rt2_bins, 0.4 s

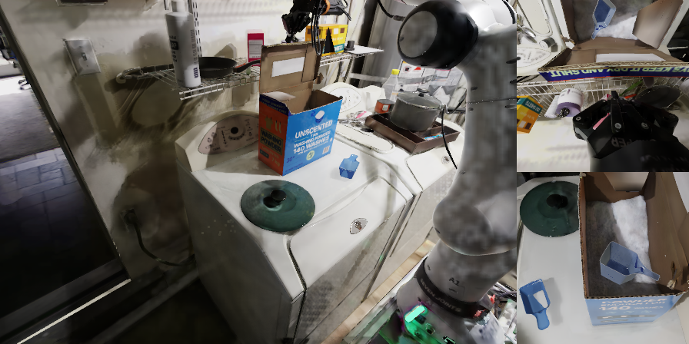R 760 -162 434, 45 2 -89, -2 100 2, 0. Camera 1 537 564, 65 -49 -58, -59 -80 2

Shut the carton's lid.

0 95 127 123 128 140 128 255
